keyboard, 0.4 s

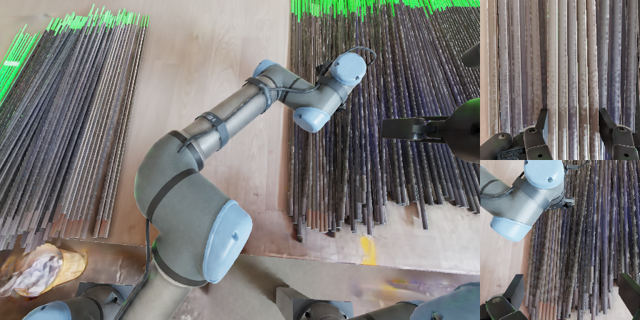R 269 368 199, 1 87 49, 100 2 -4, 88. L 244 760 488, 3 97 25, 99 0 -11, 48. Camera 796, -3 93 38, 100 3 0

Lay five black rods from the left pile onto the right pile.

L> d1 w1 x35
